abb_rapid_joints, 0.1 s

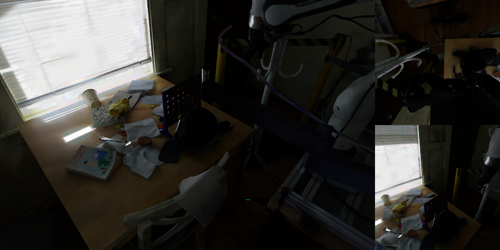R joints -4 -28 6 -139 -8 116 11, 420 -17 355, 6 -16 -99, 10 98 -15, 88. Camera -19 880 784, 52 -57 -63, -73 -68 1
MoveAbsJ [-4.5,-27.5,6.4,-139.2,-7.6,115.6,10.6], vmax, fine, tool0;
g_MoveTo 88.4;

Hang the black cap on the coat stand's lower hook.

MoveAbsJ [-2.7,-11.2,9.7,-129.7,-3.9,120.5,17.9], vmax, fine, tool0;
